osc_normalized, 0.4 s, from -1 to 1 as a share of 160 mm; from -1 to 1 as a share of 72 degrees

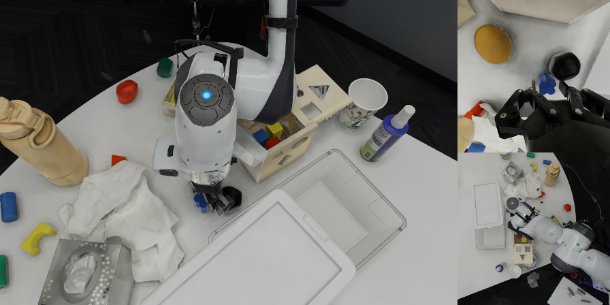R 696 -66 36, 5 -7 -100, 73 68 -1, 59. Camera 919 -13 704, -45 0 -89, -2 100 0

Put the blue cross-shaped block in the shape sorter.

[0.002, -0.001, 0.004, -0.004, 0.002, 0.004, 0.59]
